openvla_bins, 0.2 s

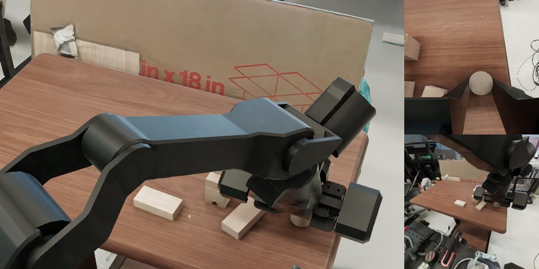R 129 96 784, 22 35 91, 91 28 -32, 26. Camera 615, 0 -75 -66

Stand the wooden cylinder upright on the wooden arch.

123 118 124 128 128 128 62
